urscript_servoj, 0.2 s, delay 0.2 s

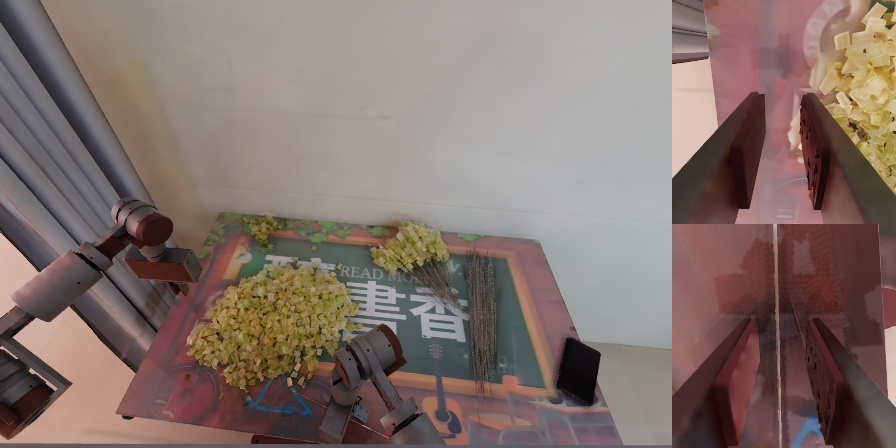R joints 104 -110 -118 -75 -10 97 144, 249 -21 30, -1 0 -100, -92 40 1, 22. L joints -116 -70 128 -88 -31 98 -30, 524 418 125, 0 0 -100, -8 -100 0, 17. Torso joints 168. Base. Camera 61 0 884, 68 0 -73, 0 -100 0
servoj([1.8070, -1.9137, -2.0510, -1.3152, -0.1805, 1.6943, 2.5161]) # right
rq_move(188) # right
servoj([-2.0289, -1.2242, 2.2255, -1.5385, -0.5430, 1.7069, -0.5236]) # left
rq_move(204) # left
set_torso([0.168])
set_base([0.000, 0.000, 0.0000])

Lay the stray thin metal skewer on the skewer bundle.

servoj([1.8183, -1.8775, -2.0760, -1.2894, -0.1408, 1.6643, 2.5337]) # right
rq_move(201) # left
set_base([0.000, 0.000, 0.0006])
